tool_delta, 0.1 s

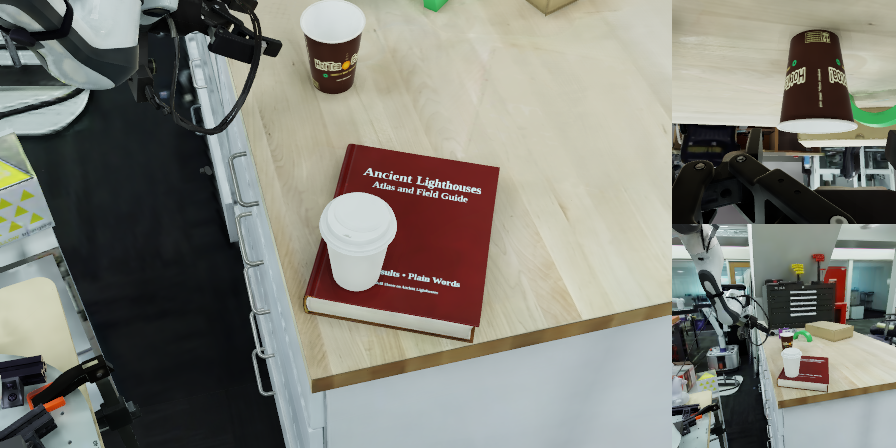R -89 740 920, 78 54 32, -39 1 92, 88. Camera 871, 0 78 63, 100 0 0

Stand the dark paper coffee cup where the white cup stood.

R500502502500500500500
